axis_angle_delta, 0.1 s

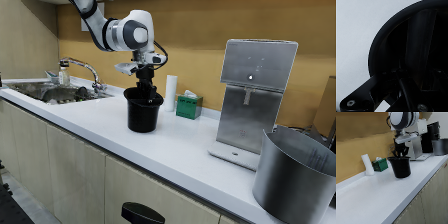R 622 -4 119, 16 -7 -98, 38 92 0, 28. Camera 45 -467 310, 82 50 -28, 55 -83 11

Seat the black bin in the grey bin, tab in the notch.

position: -0.5 -0.1 0.0; rotation: 0.20 0.93 -0.30 0.1; gripper: 0.0
